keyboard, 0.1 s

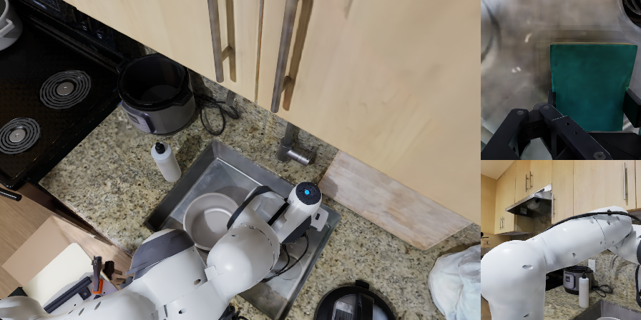R 184 1110 302, 2 100 2, -29 -1 96, 67. Camera 1135, 0 89 45, 100 0 0

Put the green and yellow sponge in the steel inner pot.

> a7 r9 x40
